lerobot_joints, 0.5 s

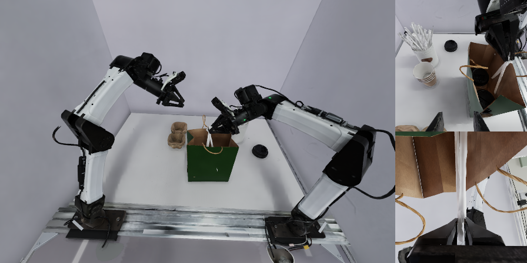R joints 36 96 93 -46 -57 -32, 243 -44 324, -22 89 -40, -97 -15 19, 7. L joints -26 120 146 -81 50 46, 347 84 379, -1 -84 -54, -100 0 1, 30. Camera -177 12 696, 74 0 -67, 3 -100 3
{"right_j1.pos": 36.1, "right_j2.pos": 96.3, "right_j3.pos": 93.3, "right_j4.pos": -45.7, "right_j5.pos": -57.4, "right_j6.pos": -31.8, "right_grip.pos": 7, "left_j1.pos": -26.3, "left_j2.pos": 120.0, "left_j3.pos": 146.3, "left_j4.pos": -81.3, "left_j5.pos": 49.8, "left_j6.pos": 46.3, "left_grip.pos": 33}

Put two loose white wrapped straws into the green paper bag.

{"right_j1.pos": 37.1, "right_j2.pos": 94.6, "right_j3.pos": 84.6, "right_j4.pos": -36.9, "right_j5.pos": -54.7, "right_j6.pos": -32.3, "right_grip.pos": 5, "left_j1.pos": -26.3, "left_j2.pos": 120.0, "left_j3.pos": 146.3, "left_j4.pos": -81.3, "left_j5.pos": 49.8, "left_j6.pos": 46.3, "left_grip.pos": 32}
